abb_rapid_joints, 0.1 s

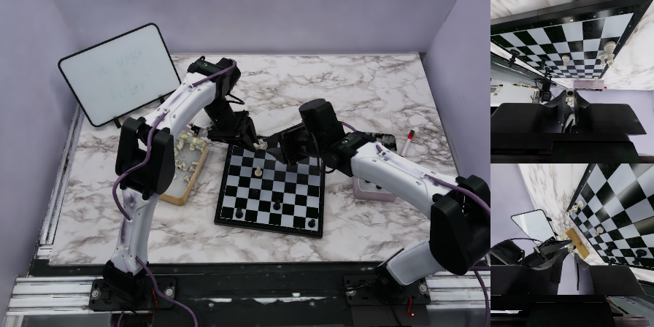R joints 34 86 58 -16 -4 99, 327 -34 152, 55 44 -71, -68 -26 -69, 27. L joints -27 129 116 -78 27 -97, 344 14 117, -22 -38 -90, 94 -34 -9, 18. Camera -169 45 953, 48 -1 -88, -2 -100 1
T_ROB_R: MoveAbsJ [33.5,85.6,57.6,-16.4,-3.7,99.1], vmax, fine, tool0;
T_ROB_R: g_MoveTo 27.0;
T_ROB_L: MoveAbsJ [-27.0,129.1,116.5,-77.9,26.8,-96.7], vmax, fine, tool0;
T_ROB_L: g_MoveTo 17.7;

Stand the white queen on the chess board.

T_ROB_R: MoveAbsJ [33.8,86.0,57.6,-16.4,-3.7,98.9], vmax, fine, tool0;
T_ROB_R: g_MoveTo 26.1;
T_ROB_L: g_MoveTo 0.0;
